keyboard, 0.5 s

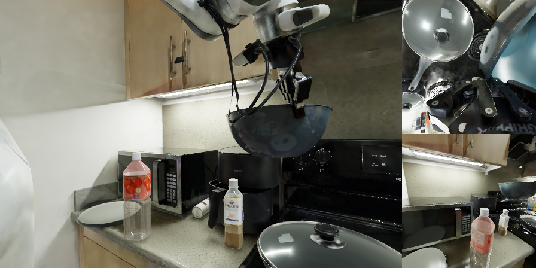R 227 -48 453, 33 91 24, 0 -25 97, 7. Camera 316, 0 0 100, 100 1 0

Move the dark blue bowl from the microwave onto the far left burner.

> d44 f42 s6 x7
